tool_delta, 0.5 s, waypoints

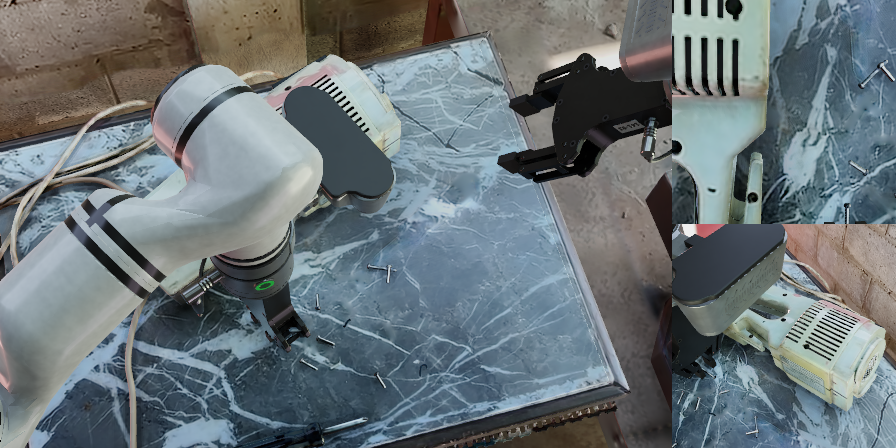R 143 638 333, -59 79 15, 24 -1 97, 45. L -58 777 225, -1 100 -1, 63 0 -78, 16. Camera 790, 0 93 38, 100 0 0

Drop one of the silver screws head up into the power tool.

R500500500500500500501 L525503498500500500501
